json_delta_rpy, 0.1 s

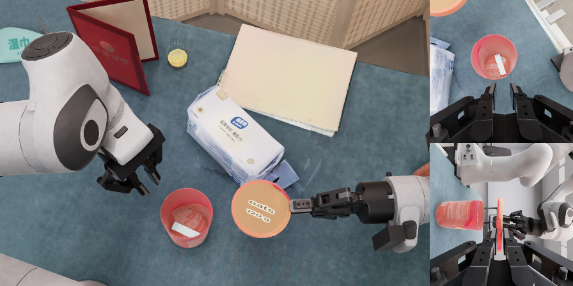R 264 -108 191, -28 96 -2, 0 2 100, 8. L 246 167 200, -19 -33 -93, -87 50 0, 20. Camera 21 -9 1005, 37 9 -92, 22 -97 0

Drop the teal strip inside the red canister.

{"right": {"position": {"x": -3.6, "y": 14.5, "z": 0.4}, "rotation": {"roll": 0.5, "pitch": 0.0, "yaw": -0.4}, "grip": 0.00}, "left": {"position": {"x": 0.9, "y": 1.6, "z": -0.2}, "rotation": {"roll": 0.1, "pitch": 0.1, "yaw": 0.0}, "grip": 0.23}}
